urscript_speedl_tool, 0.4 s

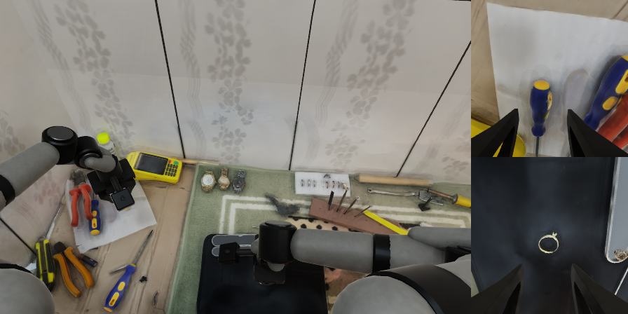R 80 756 297, 0 100 -1, 7 1 100, 42. L -303 724 493, -1 100 0, -84 -1 -54, 44. Camera 792, 1 75 66, 100 -1 0

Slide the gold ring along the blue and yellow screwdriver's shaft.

speedl(in_tool([0.007, -0.002, 0.012, 0.00, 0.00, 0.00]), a=5) # right
rq_move(134) # right
speedl(in_tool([-0.022, -0.003, 0.019, 0.00, 0.00, 0.13]), a=5) # left
rq_move(127) # left
